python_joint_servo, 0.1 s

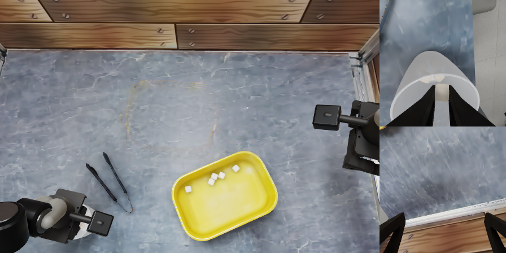R joints -74 66 -78 -97 11 35 -63, 423 -333 207, -1 0 -100, 96 -27 -1, 89. L joints -64 74 -95 -117 -5 24 -54, 250 262 81, -20 -1 -98, -96 18 19, 15. Camera 254 -24 777, 33 4 -94, 4 -100 -3
right.servo_j([-1.288, 1.159, -1.358, -1.695, 0.198, 0.605, -1.105])
right.gripper.move(0.089)
left.servo_j([-1.114, 1.286, -1.666, -2.049, -0.086, 0.423, -0.941])
left.gripper.move(0.015)

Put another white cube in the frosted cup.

left.servo_j([-1.093, 1.268, -1.670, -2.036, -0.096, 0.436, -0.926])
left.gripper.move(0.011)
